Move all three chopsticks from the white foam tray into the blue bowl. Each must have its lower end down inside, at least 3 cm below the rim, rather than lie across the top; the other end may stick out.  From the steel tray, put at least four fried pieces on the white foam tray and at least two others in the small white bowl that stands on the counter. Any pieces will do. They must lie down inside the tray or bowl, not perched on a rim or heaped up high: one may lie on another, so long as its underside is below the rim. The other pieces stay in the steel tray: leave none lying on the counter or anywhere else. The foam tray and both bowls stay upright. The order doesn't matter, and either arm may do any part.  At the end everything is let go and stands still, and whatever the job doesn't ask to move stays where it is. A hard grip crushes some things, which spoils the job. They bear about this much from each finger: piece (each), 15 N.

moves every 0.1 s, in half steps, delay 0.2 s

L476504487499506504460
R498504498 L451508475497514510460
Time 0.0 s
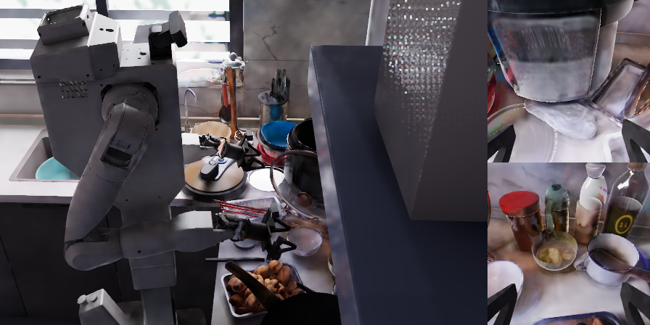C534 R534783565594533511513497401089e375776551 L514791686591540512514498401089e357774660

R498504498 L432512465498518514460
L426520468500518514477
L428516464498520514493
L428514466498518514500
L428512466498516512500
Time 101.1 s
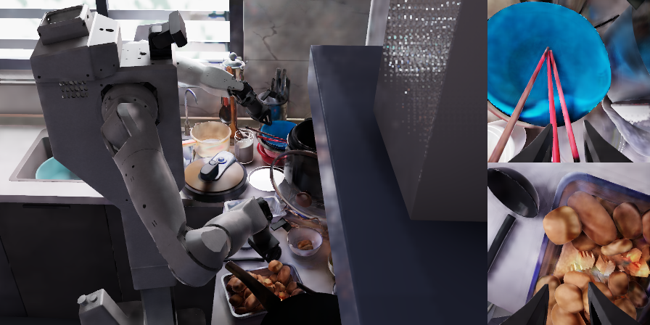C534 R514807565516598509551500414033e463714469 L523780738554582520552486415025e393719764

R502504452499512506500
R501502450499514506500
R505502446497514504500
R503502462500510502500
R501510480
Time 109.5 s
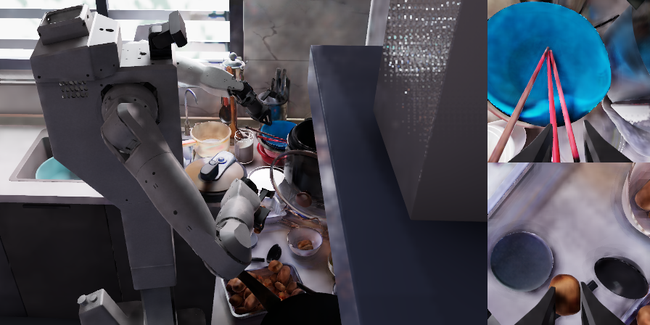C534 R510811609526594523579493440020e481733492 L523780738554582520552486415025e393719764

R492496559503486496500
R493498566501484492500
R494500574501484490500
R492498559503488494500
R490496561503486494500
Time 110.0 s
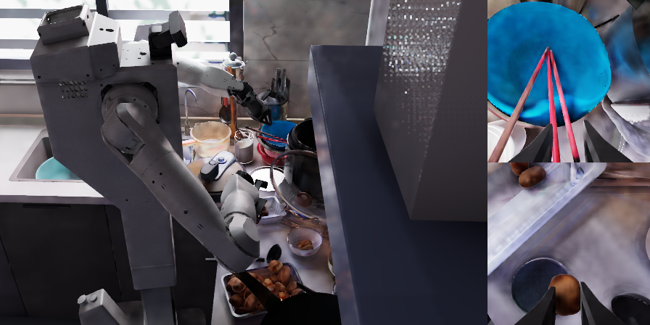C534 R508811623527592528586490450020e487737502 L523780738554582520552486415025e393719764

R493498564503484494500
R494500572503482492500
R494496558503488494500
R492502559503488494500
R492510559501488494500
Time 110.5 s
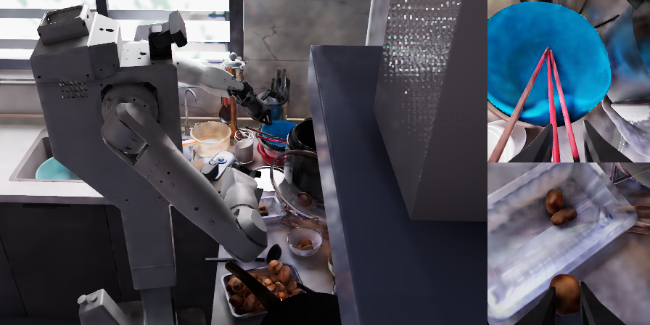C534 R505811639528590534591486461020e492741514 L523780738554582520552486415025e393719764

R497512556501488494500
R495506552503490496500
R497502536503494496500e500514528
R501510522e495516520
R496518516
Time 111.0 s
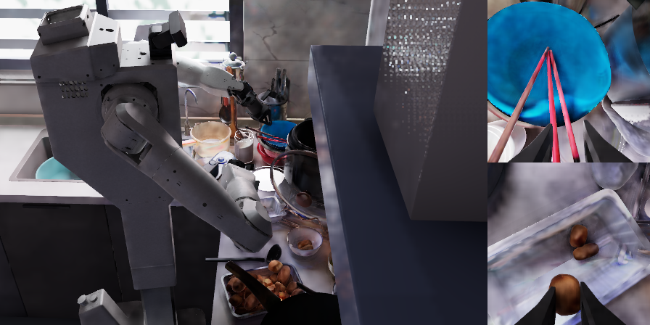C534 R503813652528588538594483470020e496743525 L523780738554582520552486415025e393719764

R496520512
R496516512
R498512514500498500500
R496508514
R499508510
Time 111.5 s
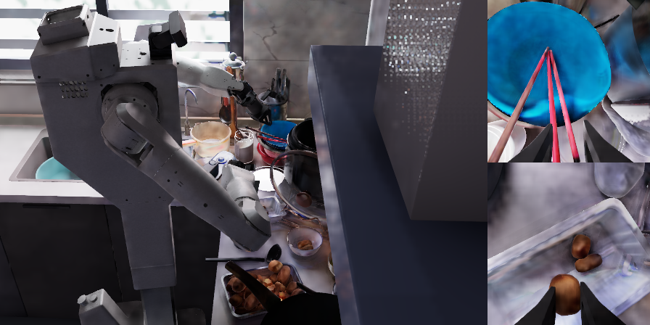C534 R504816655529588538594482470020e495745528 L523780738554582520552486415025e393719764

R501510510
R499508510
R497506506e492510503
R497502504e492508501
hold
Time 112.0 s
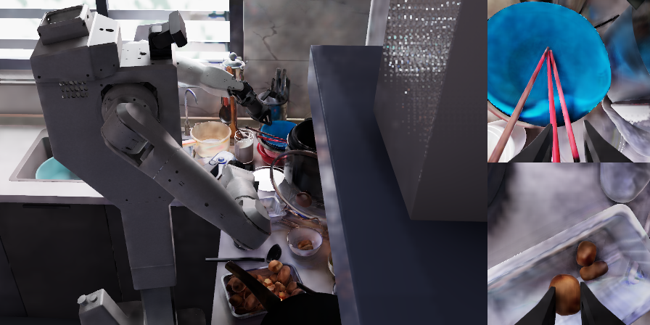C534 R503818657529588539594482471020e495746531 L523780738554582520552486415025e393719764

hold
hold
hold
R504512501
R508524503
R509532505
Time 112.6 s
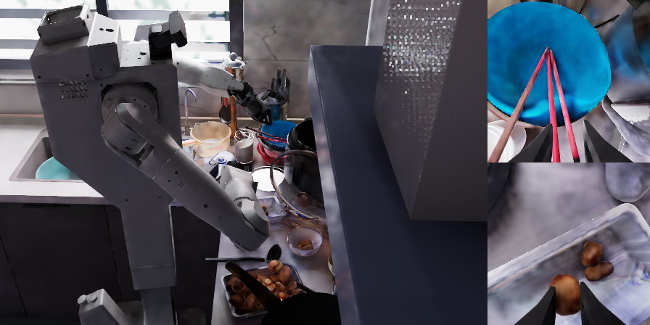C534 R502819657528588539594483471020e494748531 L523780738554582520552486415025e393719764

R503532506
R501526506
R503520506e483520504
R499518506e480522501
R492520501
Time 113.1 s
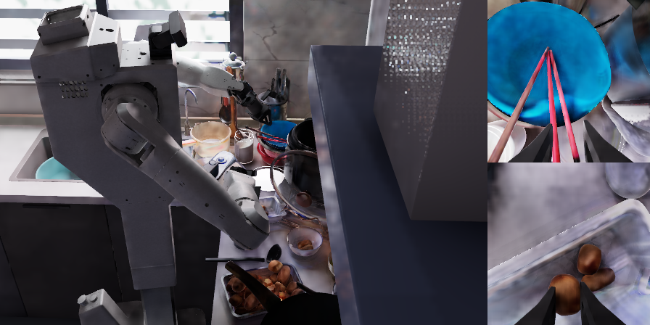C534 R506825658529588538594482471020e494749533 L523780738554582520552486415025e393719764

R492520501
R498512502
R499510504
R497510504e486514500
R497508504500498500511e486514500
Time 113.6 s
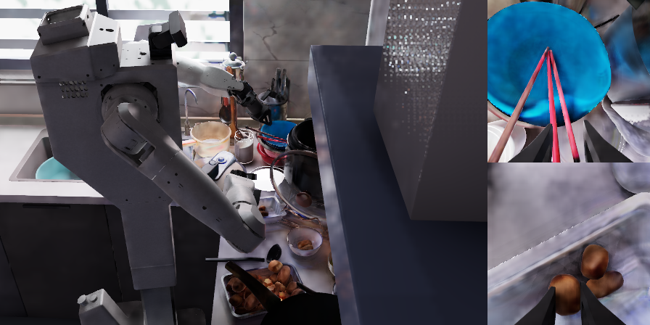C534 R506829658529588538594482471020e491752533 L523780738554582520552486415025e393719764

R492506501500500502511
R492504499500500502507
R496502499
hold
hold
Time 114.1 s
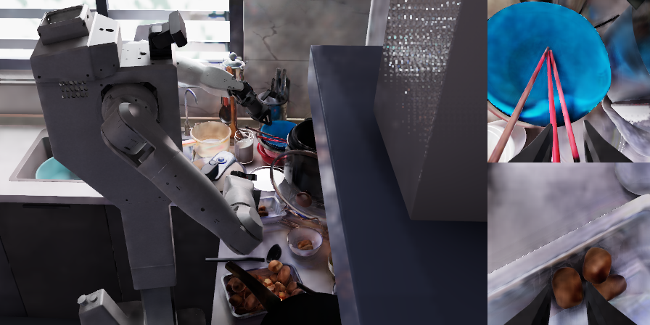C534 R506830659528588539594482471030e490753533 L523780738554582520552486415025e393719764

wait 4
R498492500
R498484500500500498500
R496456497
R494432497
R499416474500496500535
R507414448498492502535
R522444428496488501521
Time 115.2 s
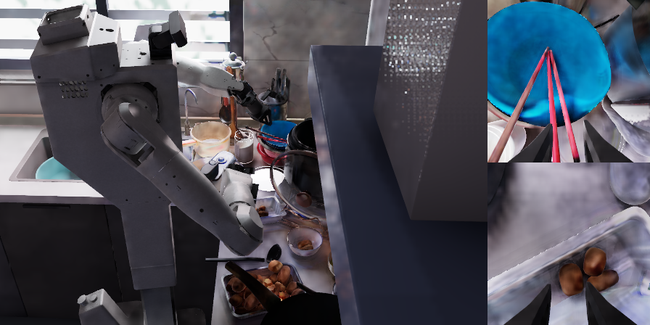C534 R503821659528588539594483472037e490751531 L523780738554582520552486415025e393719764

R533474422496486501505e536420430
R533492418494484501500e529422433
R527490447498490500500
R529486451498492498500
R520490442498486500500
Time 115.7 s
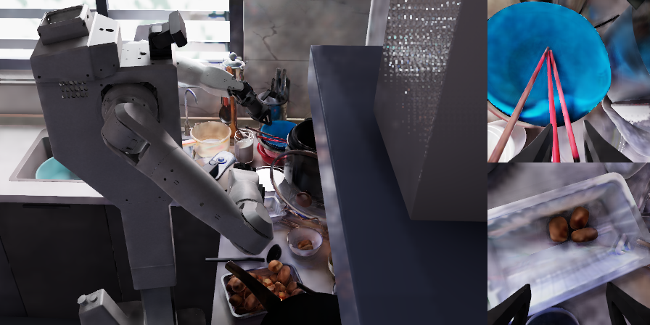C534 R506812642519590539598486485064e496737516 L523780738554582520552486415025e393719764

R516492427496484503500
R532490446496492497500e484478455
R535488448496492497500e478488455
R512500437496488503500
R504508422495484507500
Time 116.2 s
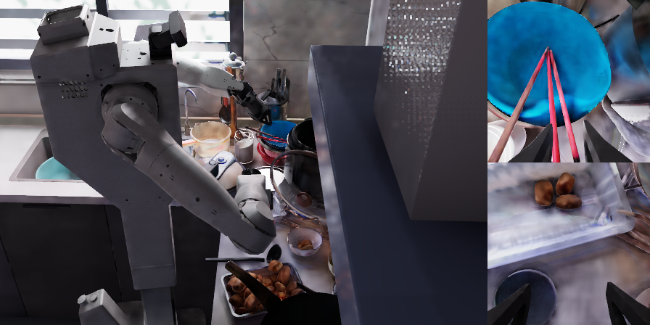C534 R512809630516591539599485496064e496726505 L523780738554582520552486415025e393719764

R523494447498492500500e477484459
R539482453499494496500e471492460
R518496440496488501500
R501510419493484509500
R518498444496492501500e471492464
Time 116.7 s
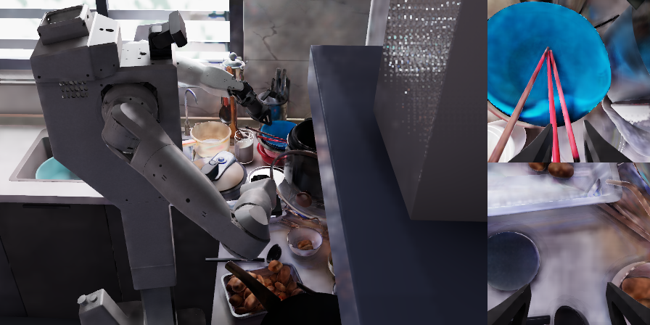C534 R514808617509592538599488508064e492721495 L523780738554582520552486415025e393719764

R539482451499492496500e466498465
R522496438498486502500
R500512421495484507500
R516504440494494501500e468498469
R531490448496494497500e466504471
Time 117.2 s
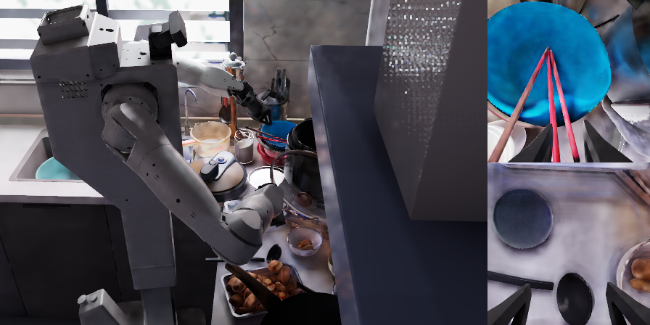C534 R515809602498593535597493522064e486717487 L523780738554582520552486415025e393719764

R520494440498486502500
R502508422495484509500
R514504439494492503500e469502476
R529496447496492497500e468510480
R517504448498488500500
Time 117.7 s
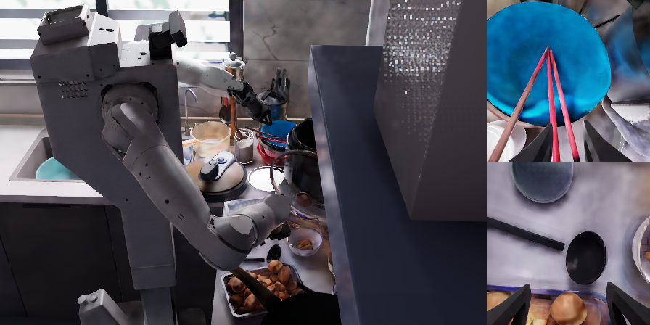C534 R518808587492595531595497532064e480714480 L523780738554582520552486415025e393719764

R494518443495488507500
R503512446496492503500
R515502464498494500500e481506489
R513506482e486518498
R499524490
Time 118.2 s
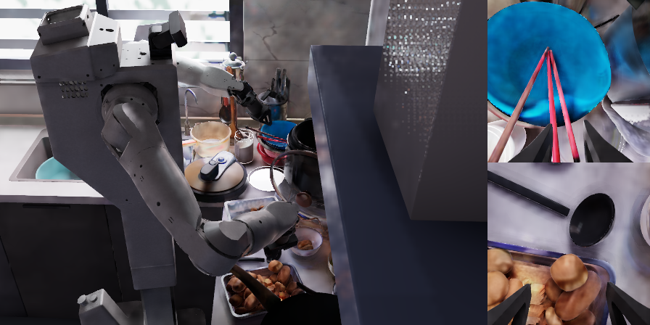C534 R522808576489595528591499541064e475714476 L523780738554582520552486415025e393719764

R483534490497498506500
R493522495
R502514498500496500500
R504508499
R502510498
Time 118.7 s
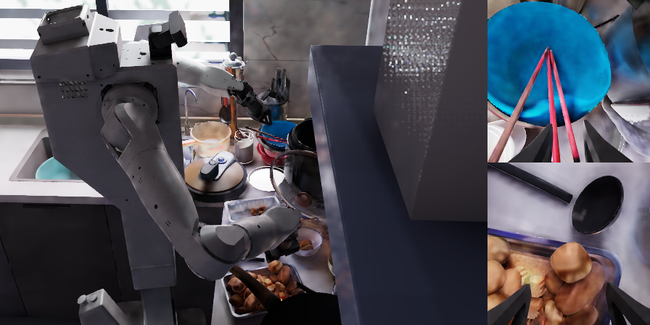C534 R523812572488595527591500542064e473717476 L523780738554582520552486415025e393719764

R502512498e494516503
R502510500e494516503
R494510499
R492508499
hold
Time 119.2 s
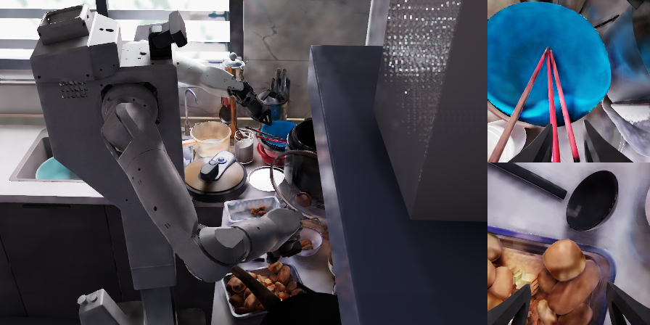C534 R524814572489595528590498543064e472718476 L523780738554582520552486415025e393719764

hold
R500506502
R497512504
R497510504
R496512503
R497514504
R497516504
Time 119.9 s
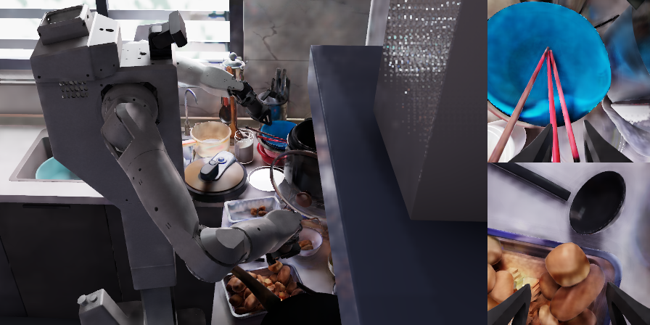C534 R523815573488595527590499543064e473719477 L523780738554582520552486415025e393719764

R495514505
R495514505
R497514504
R497516504
R497514504
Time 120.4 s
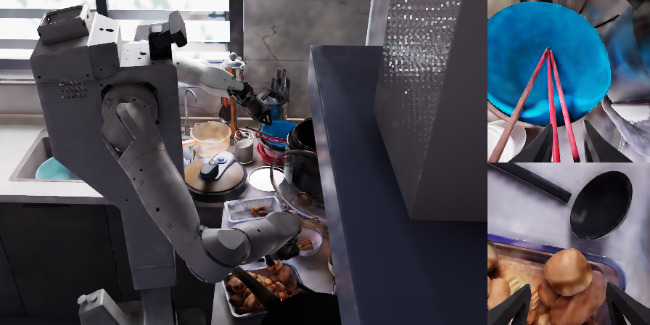C534 R523819574488595527590499543064e473721478 L523780738554582520552486415025e393719764

R497514506
R497516506
R497516506
R496514503
R497514504
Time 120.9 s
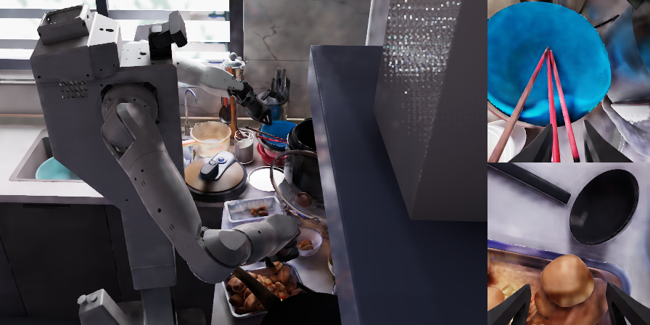C534 R522822575488595527590499543064e473722479 L523780738554582520552486415025e393719764

R499516504
R500512502
R498506502500500500481
R500502500500500500481
R500502500500500500491
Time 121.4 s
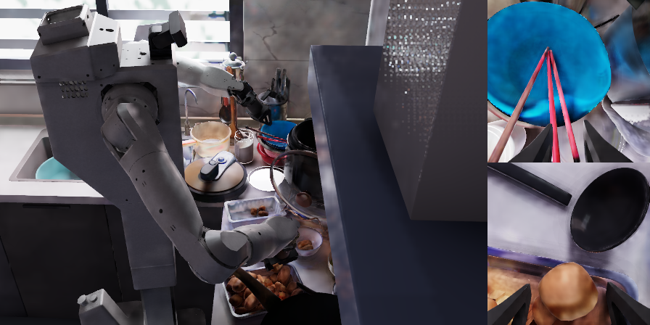C534 R522825575488595527590499543060e474724480 L523780738554582520552486415025e393719764

hold
hold
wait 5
R500500500500500500506
R500500500500500500506
R500500500500500500495
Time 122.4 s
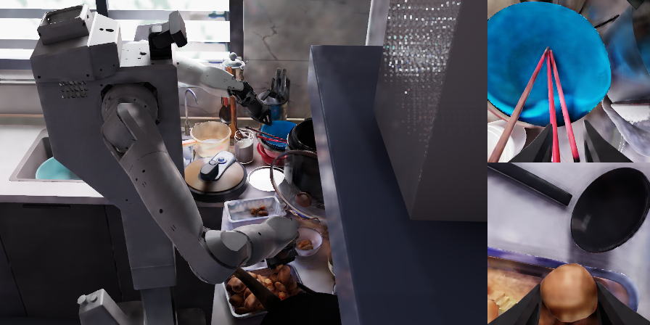C534 R522825575488595527590499543046e474724480 L523780738554582520552486415025e393719764

R500500500500500500493
R500498500500500500495
hold
hold
hold
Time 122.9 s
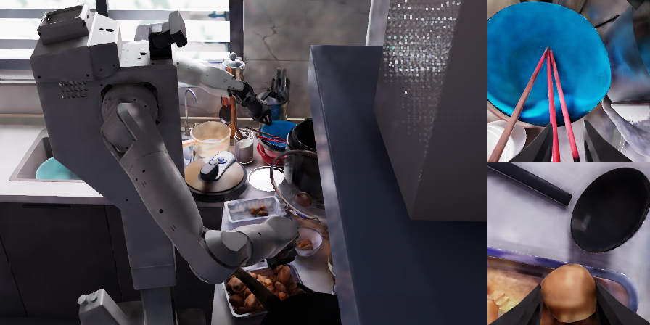C534 R522825575488595527590499543043e474724480 L523780738554582520552486415025e393719764

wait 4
R500500500500500500505
R500500500500500500505
R500500500500500500496
R500500500500500500494
hold
hold
hold
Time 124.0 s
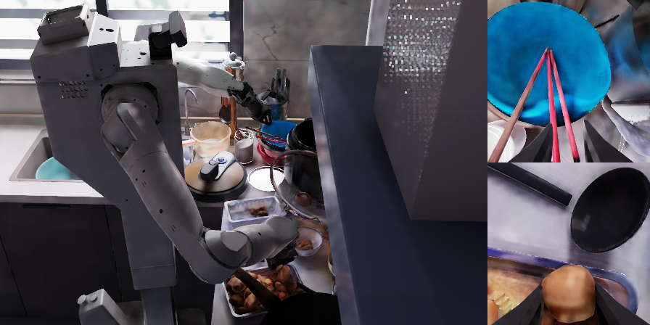C534 R522825575488595527590499543041e474724480 L523780738554582520552486415025e393719764

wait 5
R500500500500500500505
R500500500500500500505
R500500500500500500496
R500500500500500500494
hold
hold
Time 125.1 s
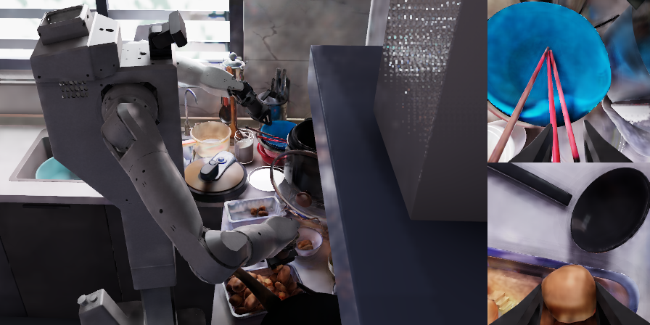C534 R522825575488595527590499543041e474724480 L523780738554582520552486415025e393719764

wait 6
R500500500500498500505
R500500500500498500505
R500500500500500500496
R500500500500500500495
hold
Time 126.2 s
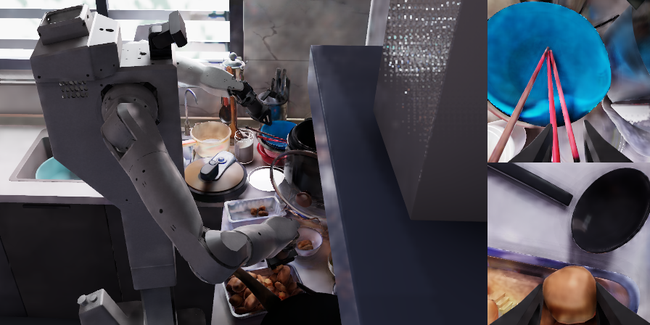C534 R522825575488595527590499543042e474724480 L523780738554582520552486415025e393719764

hold
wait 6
R500500500500500500505
R500500500500500500505
R500500500500500500496
R500500500500500500494
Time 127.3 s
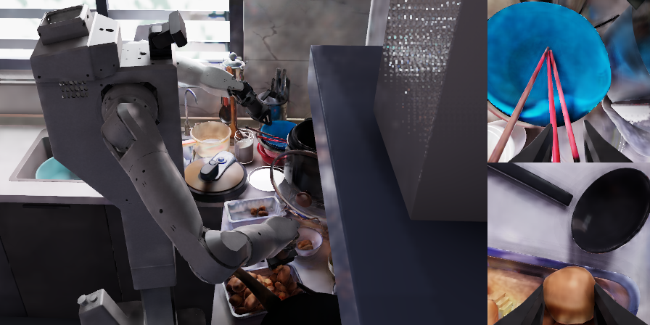C534 R522825575488595527590499543040e474724480 L523780738554582520552486415025e393719764

hold
hold
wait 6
R500500502500500500505
R500500500500500500505
R500500500500500500496
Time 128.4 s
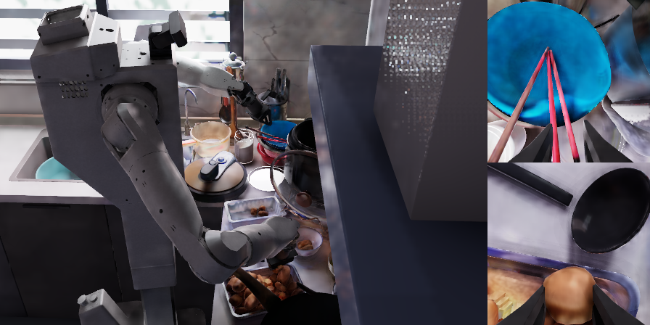C534 R522825575488595527590499543037e474724480 L523780738554582520552486415025e393719764

R500500500500500500494
hold
hold
hold
hold
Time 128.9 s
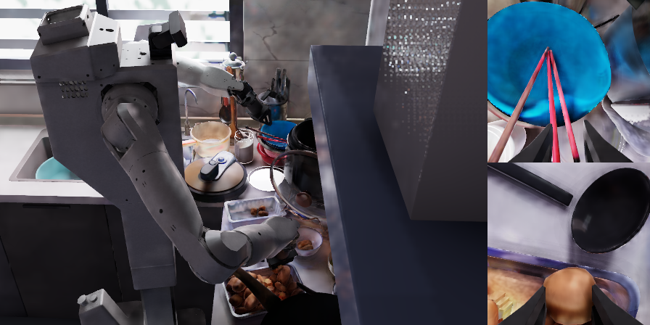C534 R522825575488595527590499543035e474724480 L523780738554582520552486415025e393719764

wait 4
R500500500500500500505
R500500500500498500505
R500500500500498500496
R498500500500500500494
hold
hold
hold
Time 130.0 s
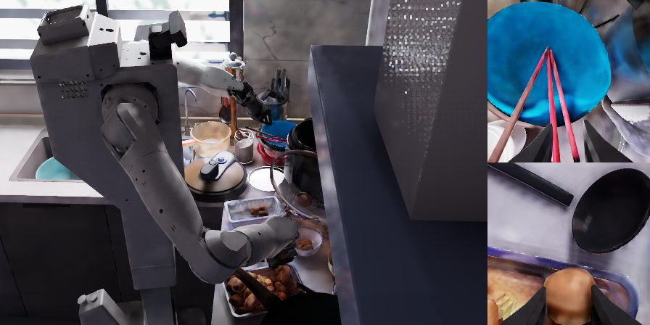C534 R522825575488595527590499544034e474724480 L523780738554582520552486415025e393719764

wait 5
R500500500500500500504
hold
R500500500500500500496
R502500500500500500495
hold
hold
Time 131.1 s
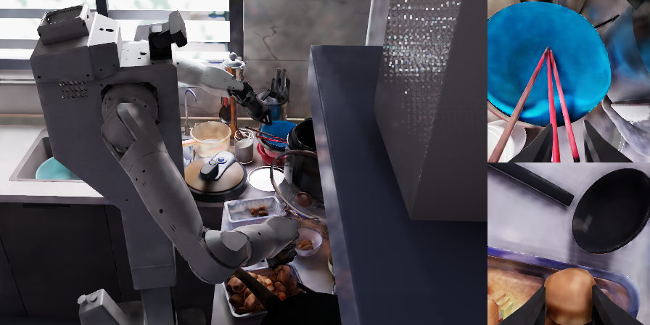C534 R522825575488595527590499544035e474724480 L523780738554582520552486415025e393719764

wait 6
R500492500
R502482500500496500500
R502468502
R505458505
R494442527502504498500
R489430549503510496500
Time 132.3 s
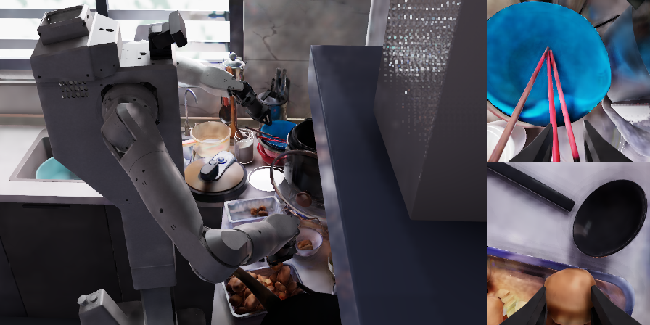C534 R521822576486595527589500546034e474723480 L523780738554582520552486415025e393719764

R481448570507512495500
R478478576507512495500
R472496575506512497500
R466502576506512499500e501544526
R466502576506514499500e498548528
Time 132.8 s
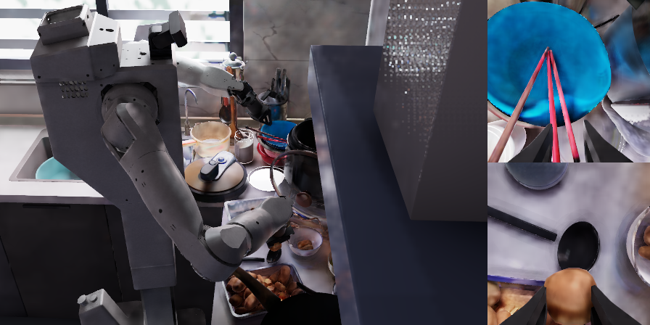C534 R519811588494595531593494536034e475723481 L523780738554582520552486415025e393719764

R468502574506514497500
R464502574506512499500
R466502574506514499500
R474498575508514497500
R468500576508514497500
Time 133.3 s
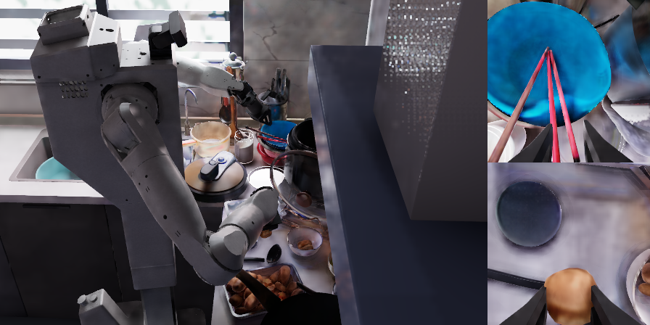C534 R513811606501594535597490523034e475734488 L523780738554582520552486415025e393719764

R464502576506514499500
R464502576506512499500
R465498578508512499500
R468498576506514499500
R466500574506514499500
